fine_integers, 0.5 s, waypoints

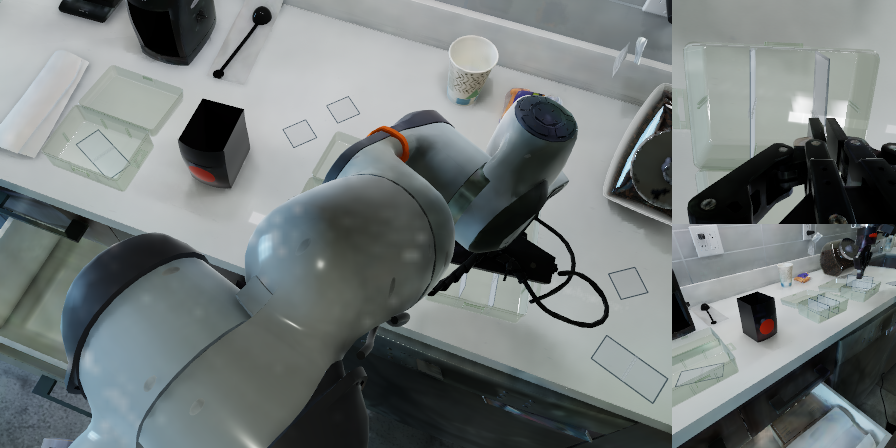R 402 -322 95, -2 3 -100, 14 99 3, 5. Camera -1 -151 962, 45 4 -89, 9 -100 0
40249,-32203,9466,-2210,-31108,-472,483

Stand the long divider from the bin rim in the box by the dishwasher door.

40288,-32588,8944,-2887,-31229,-172,0
